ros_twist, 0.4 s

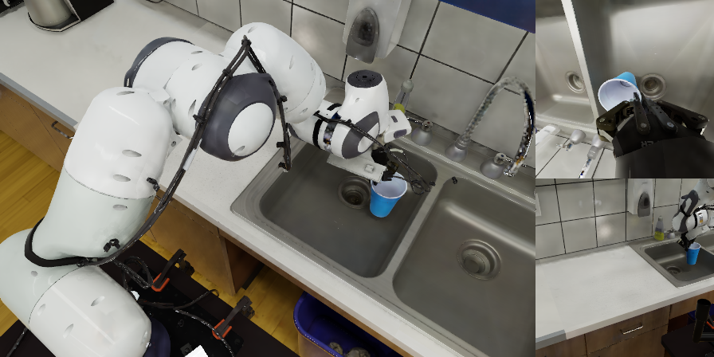R 664 -204 215, 11 -24 -97, 1 97 -24, 8. Camera 14 -319 1098, 46 32 -83, 58 -82 0

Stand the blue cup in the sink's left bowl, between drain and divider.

twist: {linear: {x: 0.000, y: -0.001, z: -0.060}, angular: {x: 0.00, y: 0.00, z: 0.00}}
gripper: {position: 0.000}
